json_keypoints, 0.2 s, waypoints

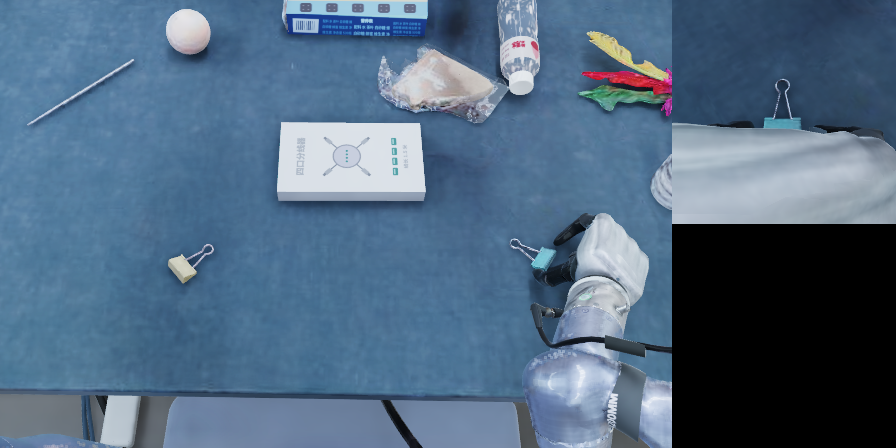R 337 -243 14, 36 56 -74, 84 -54 0, 46, tips -17 97 110, -35 136 128, -33 76 79, -49 76 68, -62 75 55. L 363 455 196, 52 -38 -76, 85 12 52, 104, tips 9 67 133, 21 161 136, 30 74 94, 41 75 75, 56 74 64. Camera -4 2 715, 47 2 -88, 5 -100 0
{"right": {"points": [293.6, -311.2, 103.1, 309.0, -225.6, 14.1, 364.6, -261.4, 13.8], "thumb": [-17.2, 96.9, 110.4], "index": [-34.8, 135.6, 127.7], "middle": [-33.5, 76.3, 79.4], "ring": [-48.8, 76.5, 68.4], "little": [-62.3, 74.9, 55.4]}, "left": {"points": [300.6, 501.0, 287.0, 415.8, 462.5, 227.8, 310.9, 447.4, 163.5], "thumb": [8.8, 66.5, 133.5], "index": [21.5, 160.5, 135.8], "middle": [29.7, 73.6, 94.3], "ring": [41.2, 75.1, 74.9], "little": [56.3, 73.6, 64.2]}}

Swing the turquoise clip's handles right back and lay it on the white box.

{"right": {"points": [293.7, -310.8, 99.3, 310.0, -226.0, 10.0, 363.6, -260.6, 9.8], "index": [-34.8, 135.7, 127.7]}}
